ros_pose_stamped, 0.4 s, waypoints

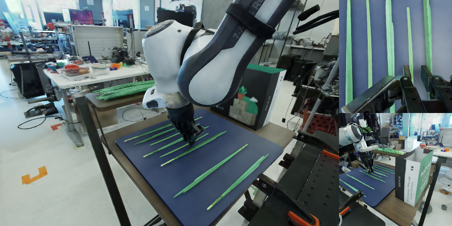R 592 98 36, -1 -38 -93, -100 0 0, 23. Camera 290 437 361, 68 -57 -46, -62 -78 4
pose: {position: {x: 0.5917, y: 0.0979, z: 0.0356}, orientation: {x: 0.693, y: -0.695, z: 0.134, w: 0.138}}
gripper: {position: 0.0231}

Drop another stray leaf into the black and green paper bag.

pose: {position: {x: 0.5929, y: 0.0985, z: 0.0259}, orientation: {x: 0.693, y: -0.696, z: 0.134, w: 0.135}}
gripper: {position: 0.0227}
